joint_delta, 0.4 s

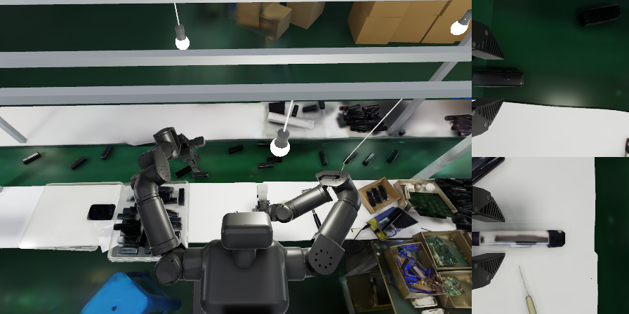R joints -98 -41 136 -140 -134 -27 -66, 324 -115 41, 34 0 -94, 0 -100 0, 44. L joints 60 158 16 -67 80 1 -52, 563 219 119, 2 -28 -96, -100 -9 0, 53. Camera -140 30 1341, 52 -1 -85, -2 -100 0

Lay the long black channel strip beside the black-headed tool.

R486494492489490507494501 L500500500500500500500501
